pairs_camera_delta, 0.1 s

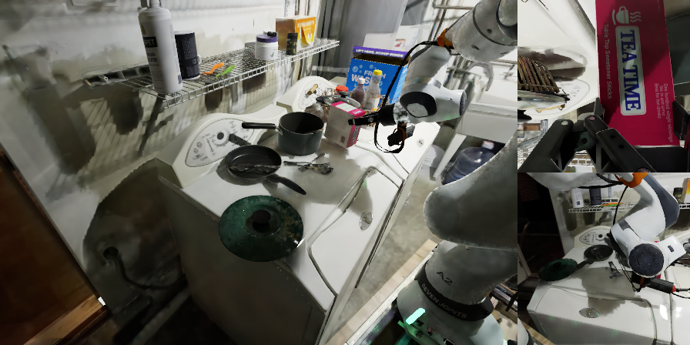R 376 -203 977, -56 -3 83, -79 32 -52, 57. Camera 547, 2 -81 -59

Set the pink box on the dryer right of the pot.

position x=-5 y=+9 z=+19 rotation rx=+2.4 ry=+0.5 rz=+0.2 grip=-40
